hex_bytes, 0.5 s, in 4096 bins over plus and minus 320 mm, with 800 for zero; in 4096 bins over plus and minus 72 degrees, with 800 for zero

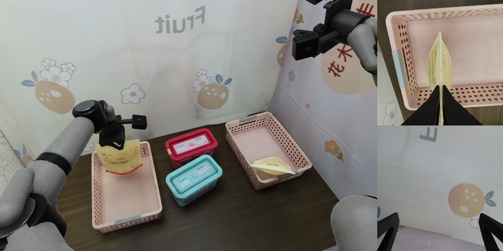R 245 243 547, -52 13 85, -26 -97 -1, 89. L -221 644 484, 12 99 1, 20 -2 -98, 3. Camera 831, 0 75 67, 100 0 0

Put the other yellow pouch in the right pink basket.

80080080080080080000A92081E6087FC7FC7FDFFF
